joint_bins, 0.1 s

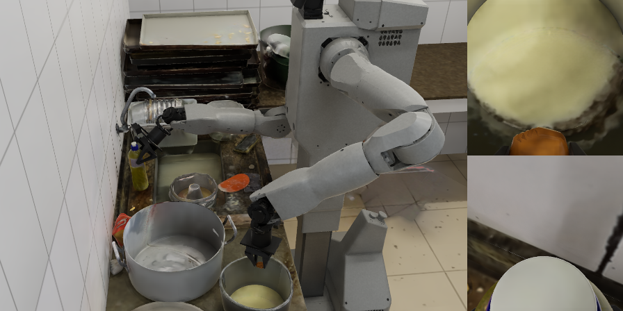R joints -14 2 7 87 14 -46 25, 716 -62 158, 72 36 -59, 43 -90 -3, 59. L joints 36 102 -71 -112 -15 -14 53, 328 559 182, 0 0 -100, -86 51 0, 28. Camera 522 1645 1315, -9 -82 -56, -99 11 0

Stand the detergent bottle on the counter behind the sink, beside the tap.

129 128 128 127 128 130 127 157 127 123 128 134 127 125 133 66
